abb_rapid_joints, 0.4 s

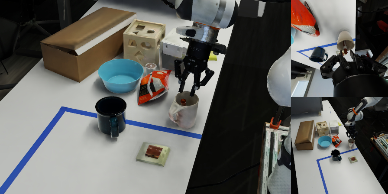R joints -67 23 15 -129 24 132 -145, 343 -308 136, 15 49 -86, -96 29 0, 34. Camera 170 766 920, 23 -77 -60, -96 -28 0
MoveAbsJ [-67.3,23.3,15.3,-128.7,24.1,131.6,-145.0], vmax, fine, tool0;
g_MoveTo 34.0;

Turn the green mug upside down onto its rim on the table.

MoveAbsJ [-61.1,16.9,18.0,-134.5,19.8,141.1,-141.6], vmax, fine, tool0;
g_MoveTo 39.8;
